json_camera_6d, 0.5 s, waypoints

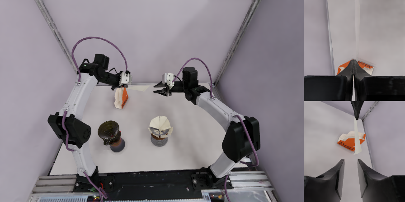R 20 -65 714, -98 -2 22, 5 -98 18, 25. L -146 -86 756, 71 17 68, -5 98 -19, 0. Camera 808, -1 -65 -76
{"right": {"position": [0.020, -0.065, 0.714], "rotation": [-0.210, -0.183, -0.960, 0.055, -0.983, 0.176], "gripper": 0.025}, "left": {"position": [-0.146, -0.086, 0.756], "rotation": [0.697, -0.100, -0.710, -0.050, 0.981, -0.187], "gripper": 0.000}}

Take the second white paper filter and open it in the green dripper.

{"right": {"position": [-0.003, -0.081, 0.726], "rotation": [-0.210, -0.186, -0.960, 0.056, -0.982, 0.179], "gripper": 0.026}, "left": {"position": [-0.149, -0.086, 0.757], "rotation": [0.700, -0.104, -0.706, -0.044, 0.981, -0.188], "gripper": 0.000}}
